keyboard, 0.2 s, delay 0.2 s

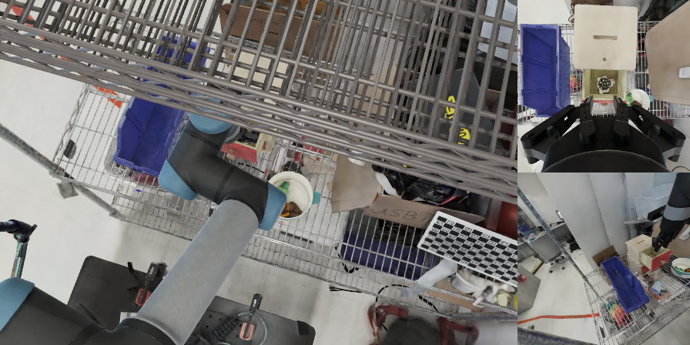R -58 1109 400, 7 98 21, 95 0 -32, 42. Camera 1362, 0 96 27, 100 0 0

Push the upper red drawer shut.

> f1 x1
